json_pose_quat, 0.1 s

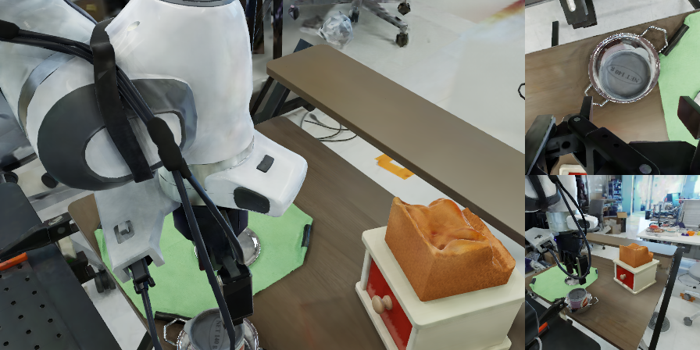R 451 -80 119, 1 -1 -100, 21 98 -1, 83. Camera 271 -428 614, 43 63 -64, 83 -56 0
{"arm": {"position": [0.451, -0.080, 0.119], "rotation": [0.003, 0.106, 0.994, -0.005], "gripper": 0.083}}

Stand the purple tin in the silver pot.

{"arm": {"position": [0.444, -0.081, 0.144], "rotation": [-0.003, 0.104, 0.995, -0.002], "gripper": 0.082}}
